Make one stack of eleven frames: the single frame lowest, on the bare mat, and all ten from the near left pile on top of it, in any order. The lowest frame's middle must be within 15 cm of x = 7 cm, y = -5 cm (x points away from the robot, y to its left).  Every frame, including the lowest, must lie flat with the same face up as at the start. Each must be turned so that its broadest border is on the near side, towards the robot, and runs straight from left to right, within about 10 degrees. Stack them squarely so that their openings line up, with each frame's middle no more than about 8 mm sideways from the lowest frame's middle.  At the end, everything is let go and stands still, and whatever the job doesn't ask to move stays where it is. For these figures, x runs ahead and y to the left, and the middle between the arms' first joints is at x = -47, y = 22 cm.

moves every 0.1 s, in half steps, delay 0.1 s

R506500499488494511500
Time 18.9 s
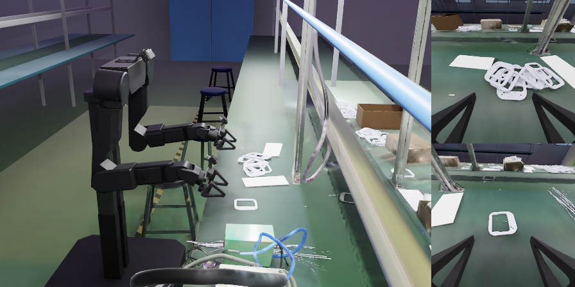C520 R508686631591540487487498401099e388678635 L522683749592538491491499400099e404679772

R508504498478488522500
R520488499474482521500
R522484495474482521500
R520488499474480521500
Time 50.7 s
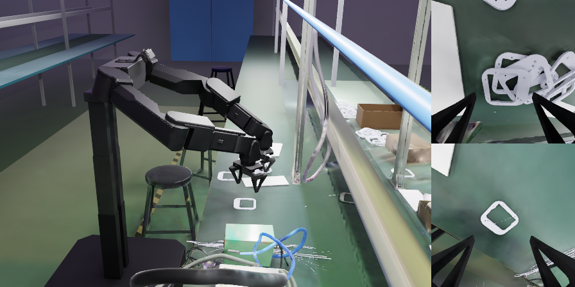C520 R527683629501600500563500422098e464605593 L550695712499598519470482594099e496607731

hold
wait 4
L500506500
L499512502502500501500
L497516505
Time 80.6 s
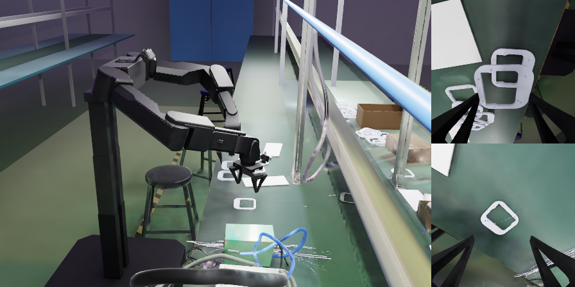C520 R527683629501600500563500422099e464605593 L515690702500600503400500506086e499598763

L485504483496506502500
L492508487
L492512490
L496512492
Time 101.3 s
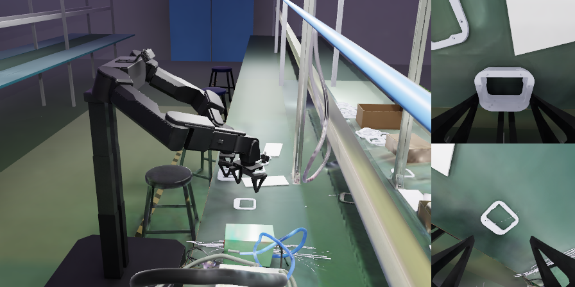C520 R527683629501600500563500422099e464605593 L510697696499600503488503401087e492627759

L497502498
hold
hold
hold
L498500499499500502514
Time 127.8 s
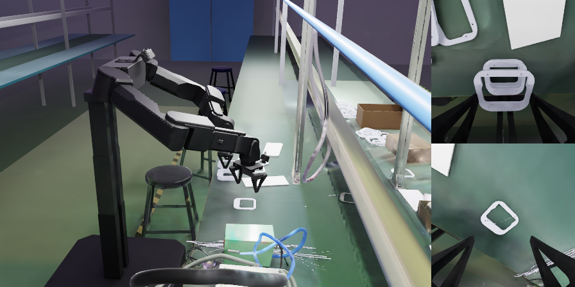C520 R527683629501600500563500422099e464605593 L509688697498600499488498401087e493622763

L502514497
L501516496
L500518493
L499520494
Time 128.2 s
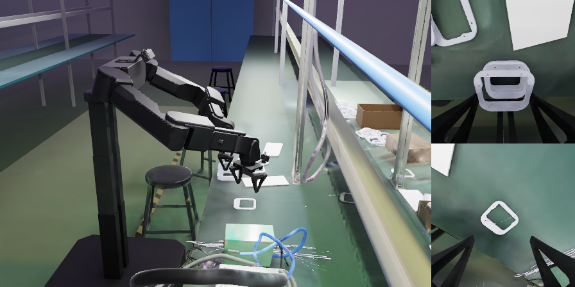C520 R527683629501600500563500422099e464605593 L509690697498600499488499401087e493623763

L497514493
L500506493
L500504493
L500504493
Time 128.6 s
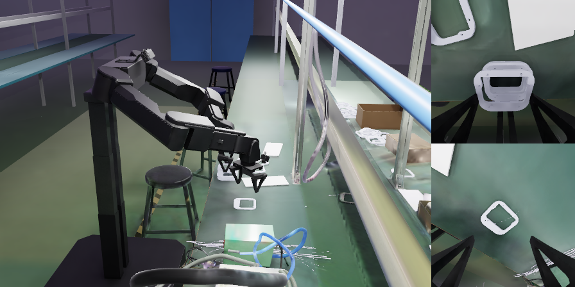C520 R527683629501600500563500422099e464605593 L509692697498600499489499401087e492625763

L500504493
L499504494
hold
hold
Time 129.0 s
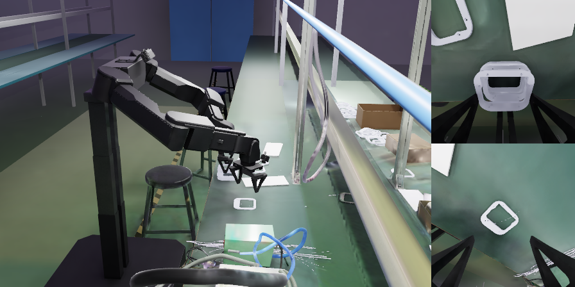C520 R527683629501600500563500422099e464605593 L509692696498600499489499401087e492625762

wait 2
L499506497
L499512497
L499510497
hold
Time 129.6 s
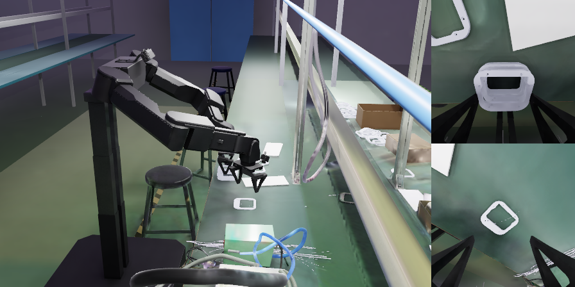C520 R527683629501600500563500422099e464605593 L509694696498600500489499401087e492626761

hold
L503496499
L503498499
L503498499
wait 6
L502504501
L503510499
L500510500
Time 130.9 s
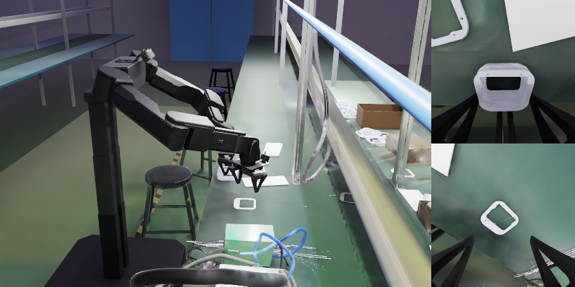C520 R527683629501600500563500422099e464605593 L509695696498600499489499401087e492626761

L494508501
L493506500
L494506498
L494506498
L493506500
L496504499
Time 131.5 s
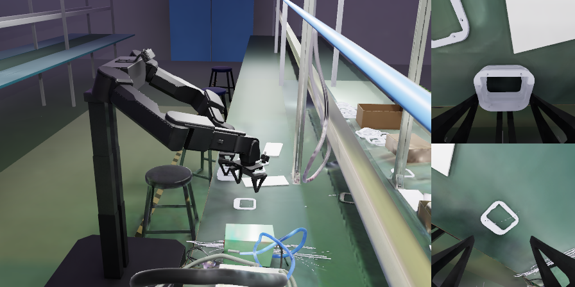C520 R527683629501600500563500422099e464605593 L510695696498600500489499401087e492627761

hold
hold
hold
L500500500500498500514
L500500500500498500514
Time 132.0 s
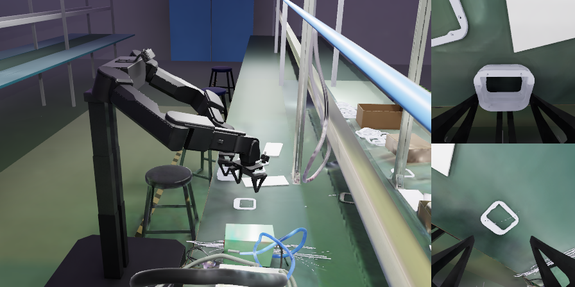C520 R527683629501600500563500422099e464605593 L509696696498600499489499401089e491627761

L498500499500500500510
hold
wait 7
L500494500
L502490501
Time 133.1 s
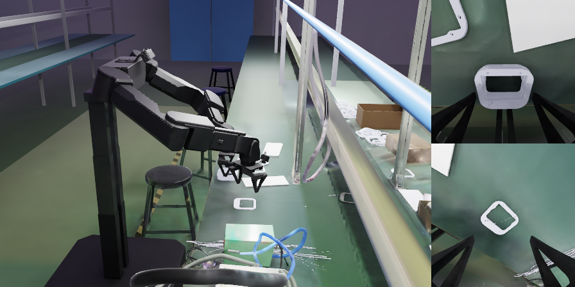C520 R527683629501600500563500422099e464605593 L509696696498600499489499401099e491627761

L504482501
L507474500
L507462500
L510450499
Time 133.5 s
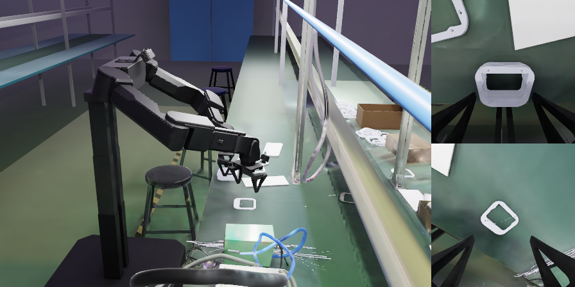C520 R527683629501600500563500422099e464605593 L508695696496600500490500400099e492626761

L522456514498518496500
L524472533498532496500
L531484561501532496500
L532488564501532496500
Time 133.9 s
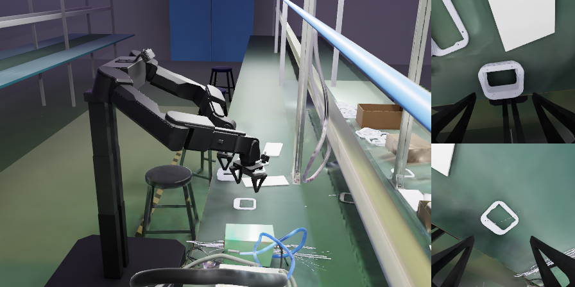C520 R527683629501600500563500422099e464605593 L511689697497600497474496404099e494621765

L532486557500534493500
L528486552499536494500
L530488556502534494500
L535490559502532494500
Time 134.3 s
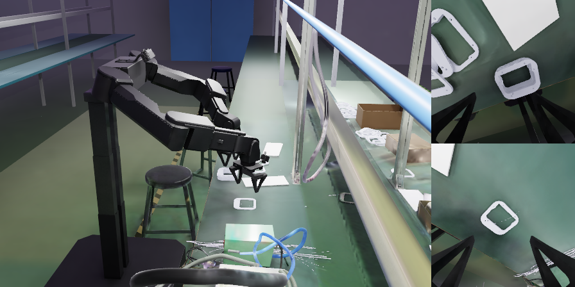C520 R527683629501600500563500422099e464605593 L514688705498600495448494415099e493615775

L534490558502532494500
L539492561503530492500
L541494565503528492500
L544494565503528492500
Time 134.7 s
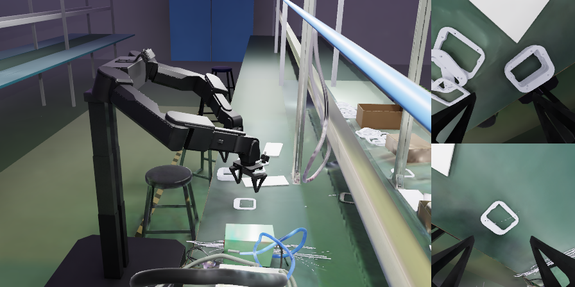C520 R527683629501600500563500422099e464605593 L517688712499600493426494433099e492611783

L542494566503528492500
L544494565503528492500
L542494566503528492500
L544494565503528492500
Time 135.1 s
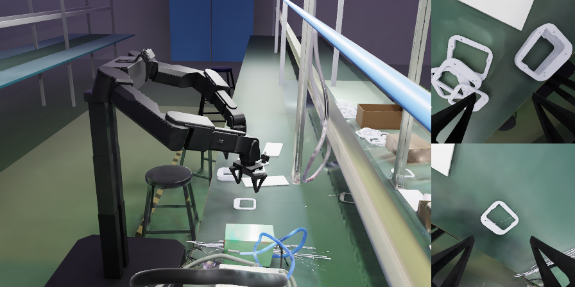C520 R527683629501600500563500422099e464605593 L522688720500600491410496456099e491606788

L542496566503528492500
L544496567504526491500
L541496568504526491500
L542496566503528492500
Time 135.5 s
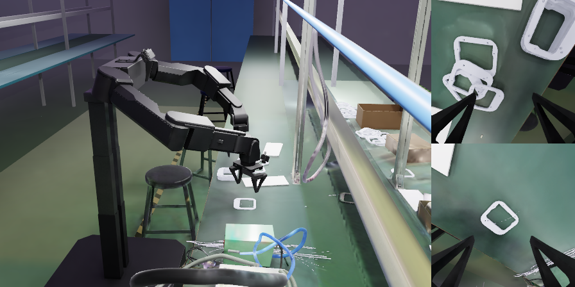C520 R527683629501600500563500422099e464605593 L526689728502599489402500482099e491603791

L542496564503528492500
L544498565504526491500
L539500561504524491500
L535500556503522492500
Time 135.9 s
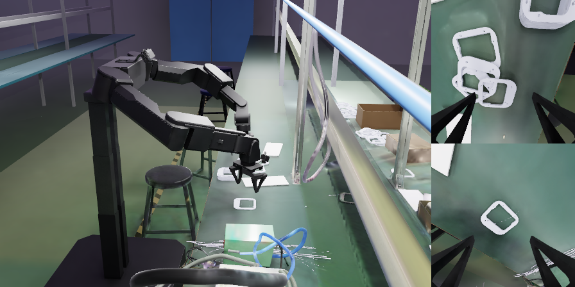C520 R527683629501600500563500422099e464605593 L531691735504599487400505508099e491600791

L527498546503514495500
L524500533e497502505
L518504519e498508503
L514506507
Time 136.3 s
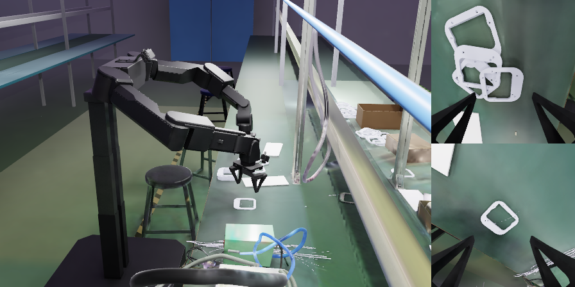C520 R527683629501600500563500422099e464605593 L534692741505599489402507519099e491600791

L504516508
L502510504
L504508501
L506510502
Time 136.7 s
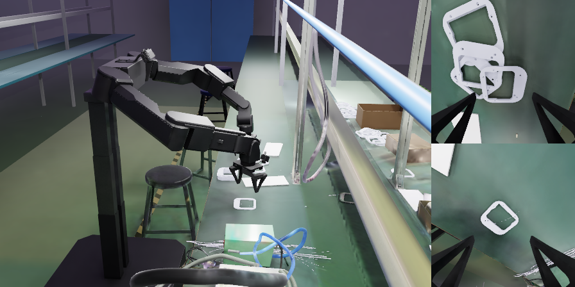C520 R527683629501600500563500422099e464605593 L535695742506599489402508518099e491601791

L505514503
L502508504
L502502504
L505500503
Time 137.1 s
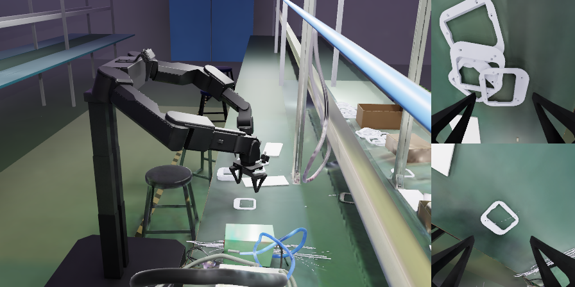C520 R527683629501600500563500422099e464605593 L535696742506599488402508518099e491602790

L505500503
L504500505
hold
hold
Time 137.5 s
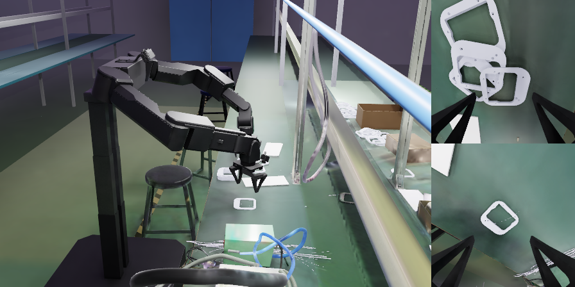C520 R527683629501600500563500422099e464605593 L535696742506599489402508517099e491603790

hold
L499506502498502499500
L497510501
L494516501499502497500
L493512500
L491512499
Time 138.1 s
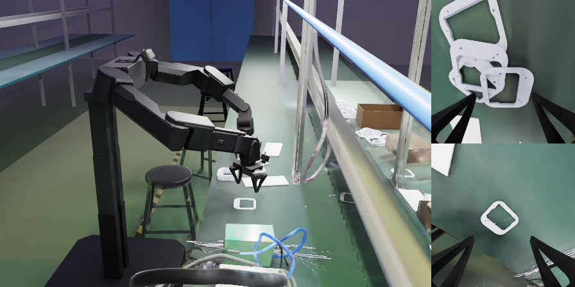C520 R527683629501600500563500422099e464605593 L536698742508599488402510518099e491603790

L494512498
L496512499
L494508498
hold
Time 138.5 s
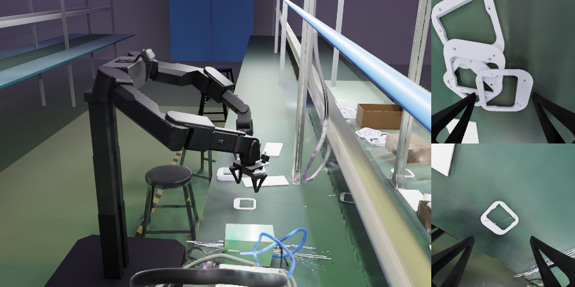C520 R527683629501600500563500422099e464605593 L535700742508599488402510519099e491604790

hold
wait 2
L498502499500502500479
L498500499500502500479
L499500497500500500490
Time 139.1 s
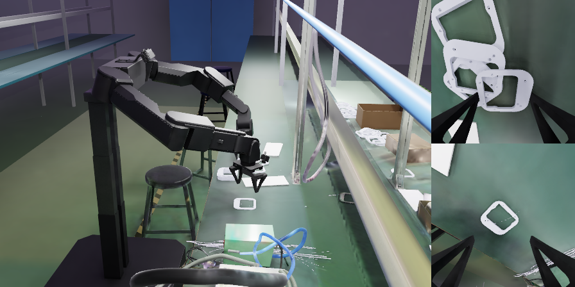C520 R527683629501600500563500422099e464605593 L535700742508599487402510519087e491604790

L499500497500500500494
L497500498500500500494
L498500499500500500494
L498500499499500502504
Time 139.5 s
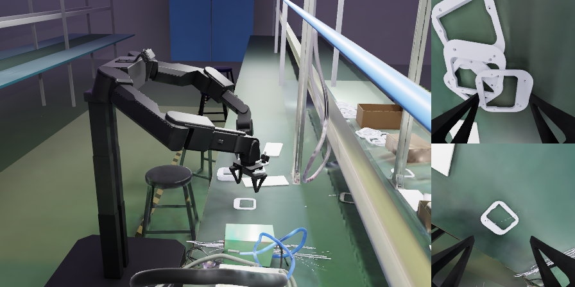C520 R527683629501600500563500422099e464605593 L535700742508599488402511519086e491604789

hold
hold
hold
L499492502
L499482502
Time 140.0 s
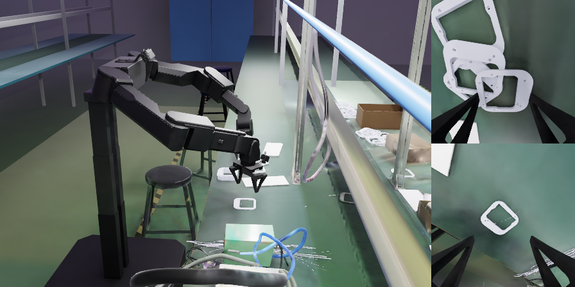C520 R527683629501600500563500422099e464605593 L535700742508599488402510519086e491604790

L502458504
L502434504
L495418475502498497500
L487414443502496497500
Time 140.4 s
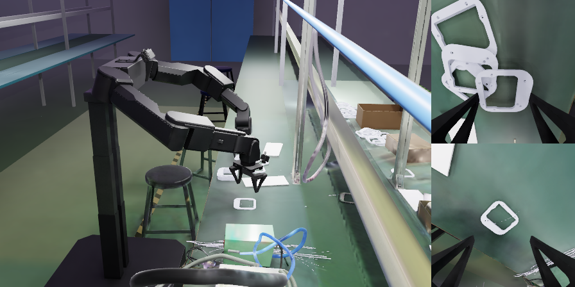C520 R527683629501600500563500422099e464605593 L532695741505599490402506517086e491602791

L470438418501504498500
L467458416500504500500
L471468421500502500500e510504478
L474472427e508508477
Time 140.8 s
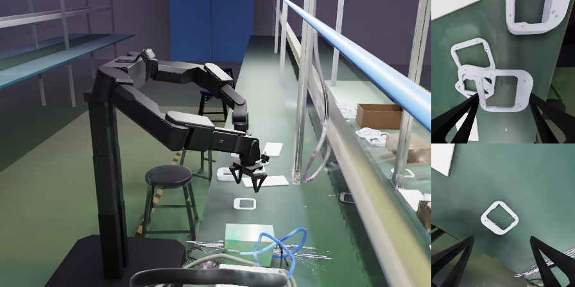C520 R527683629501600500563500422099e464605593 L527687729504600494401504514086e492599789

L470478422497500501500
L456492428501502506500
L457496426502502504500
L461496429
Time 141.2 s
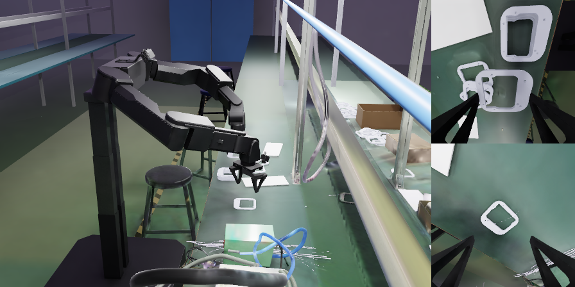C520 R527683629501600500563500422099e464605593 L522683716503600497401504512086e494601782

L460498430501502503500
L459506435502500504500
L466508442
L470508451501502503500
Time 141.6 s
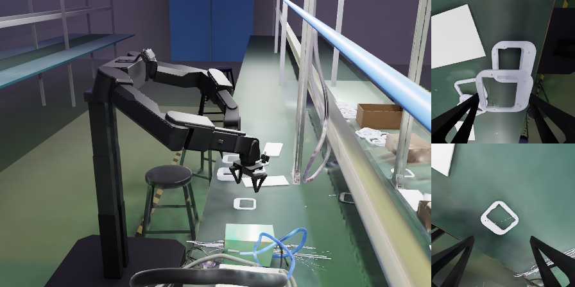C520 R527683629501600500563500422099e464605593 L515684704502600499401503510086e496604773

L475506465
L485504471501500503500
L493512486
L499516494
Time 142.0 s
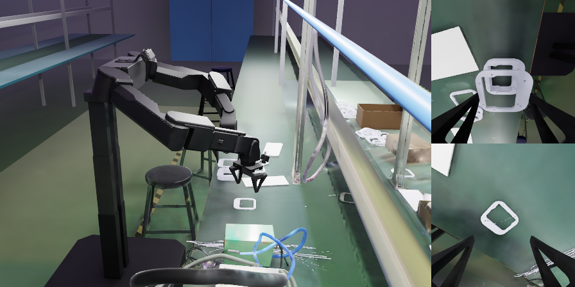C520 R527683629501600500563500422099e464605593 L511686697500600500401500511086e497606768

L505518503
L508516506
L507512504
L505512503e503494492
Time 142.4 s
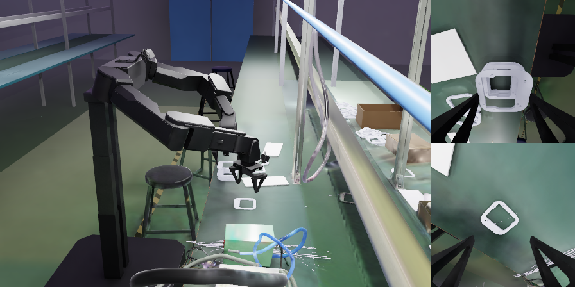C520 R527683629501600500563500422099e464605593 L510688696499600499400500510086e497608767

L505516503e504494491
L508514506
L511502505
L511498505
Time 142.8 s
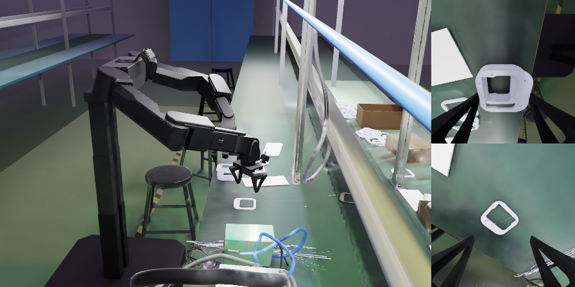C520 R527683629501600500563500422099e464605593 L510691696499600499401499510086e497608765

L508498506
L509498504
L508498506
L508498503
L506498502
L506498502
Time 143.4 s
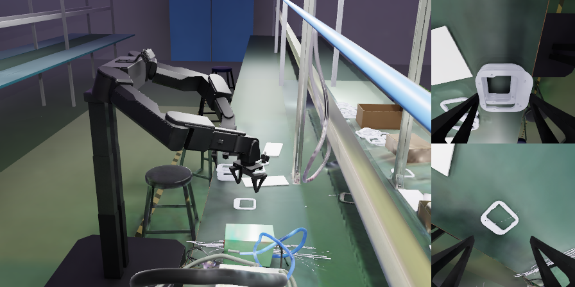C520 R527683629501600500563500422099e464605593 L510692697499600500401499510086e497608765

L504498501
L503498499
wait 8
L501506503
L502510504
L499514504
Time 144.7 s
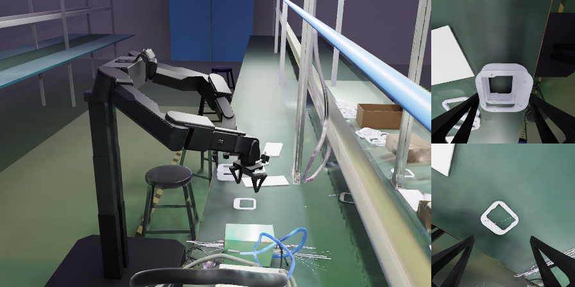C520 R527683629501600500563500422099e464605593 L511692697500600499401500510086e497608765

L496512502
L493510500
L493508500
L492508502
